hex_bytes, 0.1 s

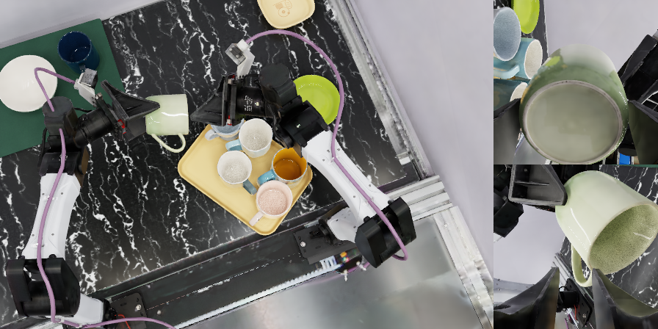R -98 1003 326, -96 23 18, 29 86 42, 29. L -208 1050 342, 79 25 56, 21 -97 13, 86. Camera 1306, 0 98 21, 100 0 0

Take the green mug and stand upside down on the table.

71588581C6B6752769ADD84078B8108D98119127BF
